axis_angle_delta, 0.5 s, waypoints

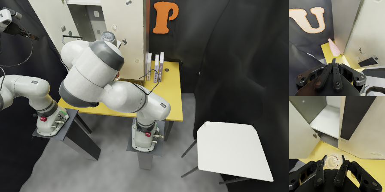R 403 -15 411, 44 22 -87, 45 -89 0, 58. L 351 453 602, 58 -26 -77, -39 -92 1, 0. Camera -384 -383 1105, 59 9 -80, 15 -99 0

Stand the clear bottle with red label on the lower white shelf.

right position: 0.9 15.5 9.9; rotation: 0.04 -0.02 1.00 17.1; gripper: 5.7
left position: 0.4 -6.9 1.4; rotation: -0.24 -0.37 -0.90 19.1; gripper: 0.0
